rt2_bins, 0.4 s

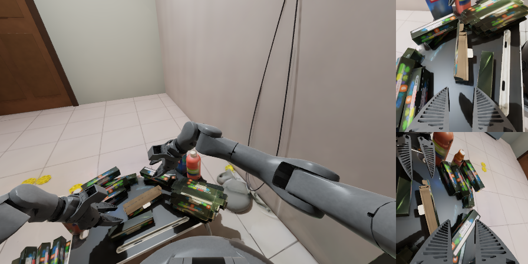R 571 236 163, 23 60 -76, 84 28 47, 54. L 412 368 65, 41 -30 -86, -76 -64 -14, 54. Base. Camera 37 27 713, 84 0 -54, 0 -100 0

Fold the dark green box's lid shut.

0 128 128 128 128 128 127 160 128 128 128 128 128 128 140 128 128 128
